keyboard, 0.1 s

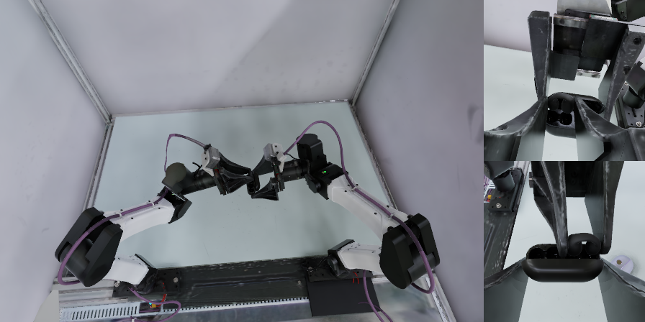R 21 725 403, -98 18 -10, -10 1 99, 68. L 5 689 418, 96 -17 22, 20 -12 -97, 26. Camera 956, -1 83 56, 100 2 0

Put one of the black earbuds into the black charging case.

R> x41 L> x7
